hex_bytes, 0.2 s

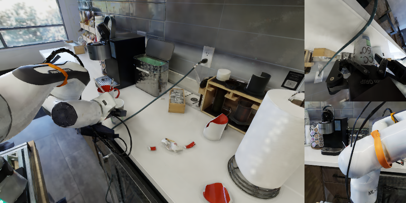R -178 457 598, 18 57 80, -97 -1 22, 88. Camera 534, 0 56 83, 100 -1 0

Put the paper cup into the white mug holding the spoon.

8057FD80581180E7EB118
